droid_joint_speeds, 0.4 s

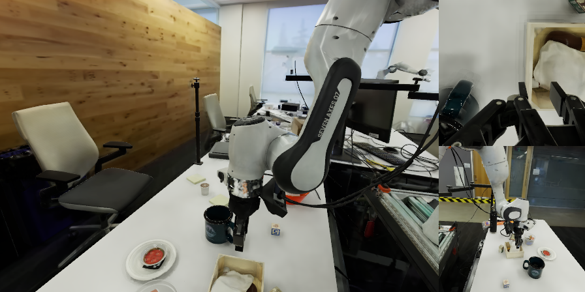R joints 3 33 5 -127 -10 162 17, 531 91 119, 2 0 -100, -2 100 0, 32. Camera 474 556 564, 24 -91 -33, -97 -25 1

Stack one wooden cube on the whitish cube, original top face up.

[0.02, 0.00, -0.02, 0.00, 0.03, 0.00, -0.02, 0.64]
